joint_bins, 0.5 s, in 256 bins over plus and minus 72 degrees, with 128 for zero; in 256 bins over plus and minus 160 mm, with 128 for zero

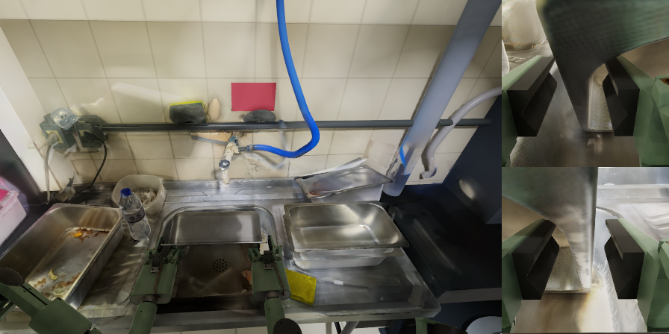R joints 120 -99 -147 -77 -58 70 87, 592 -55 167, 99 7 -14, 7 -100 -1, 31. L joints 52 74 20 -92 39 109 -128, 579 256 171, 99 6 -13, 6 -100 0, 32. Torso joints 678. Base. Camera 99 0 836, 80 -1 -60, 0 -100 2

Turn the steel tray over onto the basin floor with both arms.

128 128 128 128 128 128 128 128 128 128 128 128 128 128 129 130 128 128 128 128
